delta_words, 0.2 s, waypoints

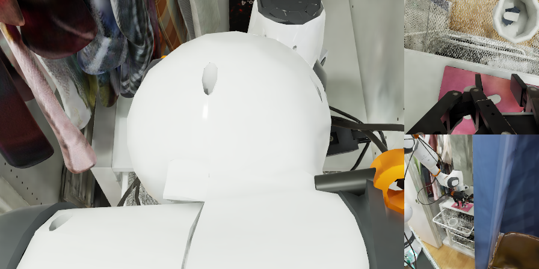R 88 794 358, 1 100 -4, -98 0 -20, 40. Camera 869, -2 90 44, 100 2 0

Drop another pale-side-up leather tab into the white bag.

R right 20 down 30 away 73 ccw 3 open 1
